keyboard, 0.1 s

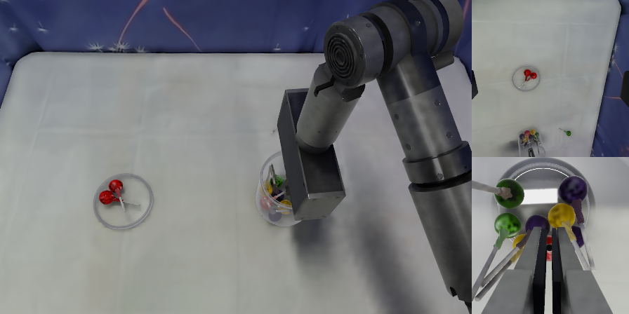R 104 521 207, 0 100 -1, 10 -1 -99, 2. L -361 185 166, 1 96 28, -3 -28 96, 80. Camera 601, 3 89 45, 100 -3 0

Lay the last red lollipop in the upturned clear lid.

R> d1 r9 w1 x2
